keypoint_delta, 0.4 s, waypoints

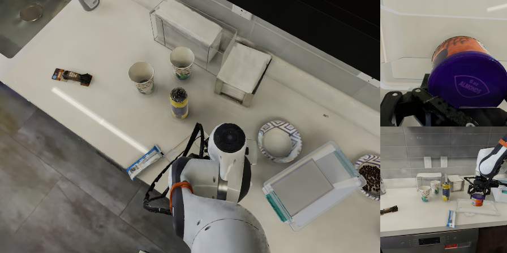R 104 914 196, 6 100 6, -66 -1 75, 88. Camera 959, 0 94 33, 100 -1 0

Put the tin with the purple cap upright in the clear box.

R498496492506500496503501504
